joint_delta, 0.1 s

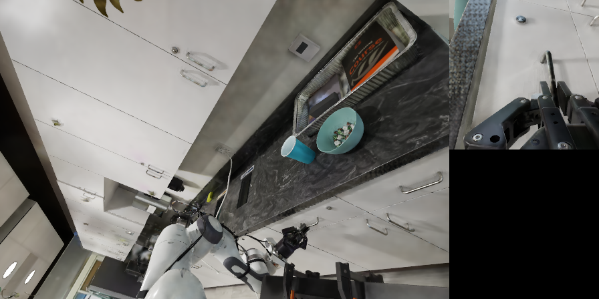R joints 43 89 17 -78 -86 79 67, 430 234 -127, 59 -80 -12, -22 -1 -98, 15. Camera 70 -543 529, 57 80 -20, 25 -40 -88

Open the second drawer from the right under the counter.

R504501497505502508484485
